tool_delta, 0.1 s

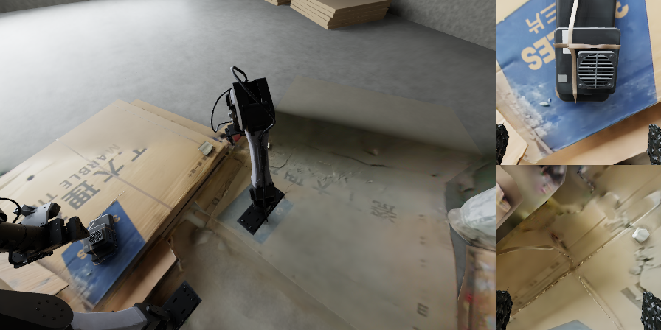R -37 674 594, 1 100 -5, 95 1 30, 85. L -514 545 98, -5 99 11, 87 -1 50, 94. Camera 795, 0 83 55, 100 0 0

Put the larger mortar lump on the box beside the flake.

R497532524500504515501 L500500500
